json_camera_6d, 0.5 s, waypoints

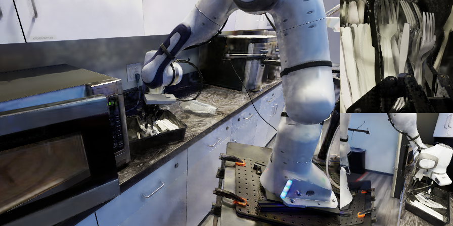R -101 62 933, -11 93 35, -90 6 -44, 24. Camera 497, -1 -91 -41
{"arm": {"position": [-0.101, 0.062, 0.933], "rotation": [0.425, 0.360, -0.830, -0.898, 0.056, -0.436], "gripper": 0.024}}

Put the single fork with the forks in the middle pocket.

{"arm": {"position": [-0.081, -0.009, 0.896], "rotation": [0.425, 0.365, -0.828, -0.898, 0.053, -0.438], "gripper": 0.024}}
